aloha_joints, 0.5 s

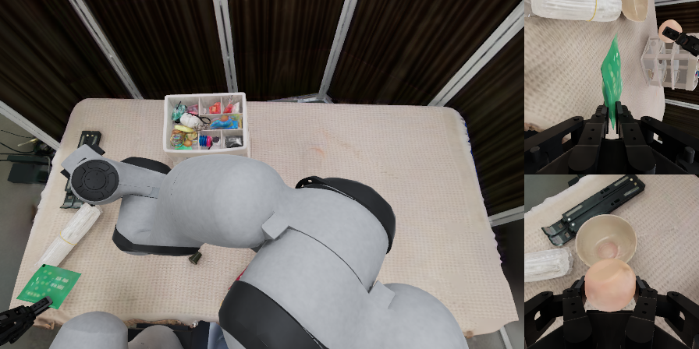R joints 35 40 22 -100 -42 165 -11, 419 395 136, 28 42 -86, 80 -59 -3, 49. L joints 84 5 12 -152 -38 103 29, 114 494 130, 65 -54 -53, 40 -34 85, 8. Camera 176 -26 847, 37 3 -93, 4 -100 -1
[1.470, 0.084, 0.206, -2.650, -0.669, 1.805, 0.508, 0.09, 0.613, 0.698, 0.381, -1.746, -0.735, 2.879, -0.200, 0.58]

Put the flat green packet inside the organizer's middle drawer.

[1.470, 0.084, 0.206, -2.650, -0.669, 1.805, 0.508, 0.00, 0.661, 0.859, 0.369, -1.533, -0.762, 2.883, -0.274, 0.59]
